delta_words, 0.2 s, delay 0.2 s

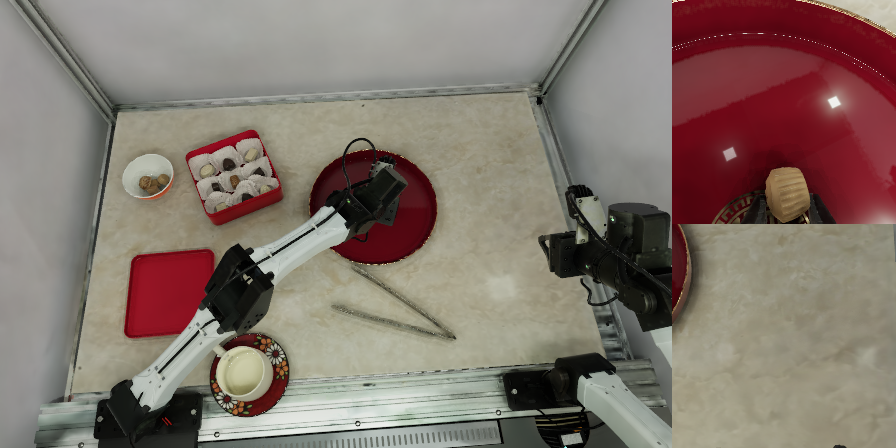R 398 720 280, -10 78 62, 99 1 15, 43. L 105 905 452, 29 78 55, 93 -11 -35, 21. Camera 927, 0 92 40, 100 0 0

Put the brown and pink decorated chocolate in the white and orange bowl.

R right 0 open 1 L right 1 up 1 close 4
